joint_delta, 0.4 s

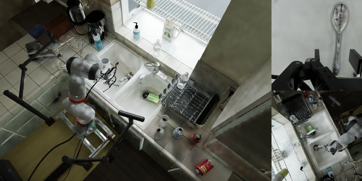R joints 15 21 7 -143 -8 162 87, 414 186 -166, -3 0 -100, 85 53 -3, 51. Camera -45 -611 1376, 33 31 -89, 68 -73 0

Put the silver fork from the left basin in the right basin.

R514516491519487515522499
